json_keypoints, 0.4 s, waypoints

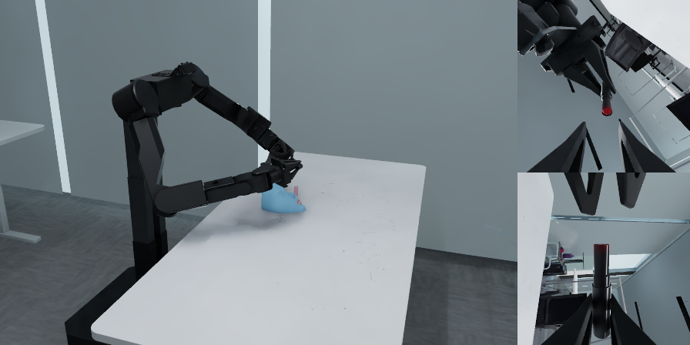R 534 -9 218, 61 77 17, -14 -11 98, 15. L 473 62 220, 60 -80 1, 59 44 -67, 32. Camera 977 -1675 814, -31 88 -34, 94 34 0
{"right": {"points": [461.3, -101.8, 196.7, 537.0, -7.1, 200.1, 531.9, -10.9, 235.0]}, "left": {"points": [400.7, 157.9, 219.1, 488.7, 73.8, 202.6, 457.9, 50.8, 237.5]}}

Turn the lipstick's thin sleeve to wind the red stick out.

{"right": {"points": [461.6, -102.1, 196.3, 536.0, -8.1, 207.5, 533.1, -10.3, 227.2]}, "left": {"points": [429.2, 126.9, 218.1, 517.7, 43.6, 200.9, 487.3, 20.1, 235.3]}}
